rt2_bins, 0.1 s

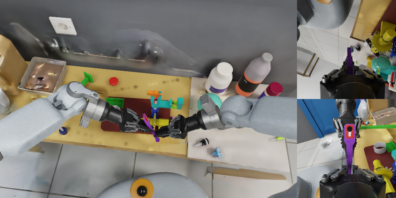R 354 -96 161, 9 86 -51, 90 -29 -32, 11. L 369 -79 189, -36 -82 -45, 92 -23 -33, 15. Camera 84 -4 991, 45 -10 -89, -23 -97 0

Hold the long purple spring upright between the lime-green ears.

0 128 128 128 128 128 128 194 128 128 128 128 128 128 255
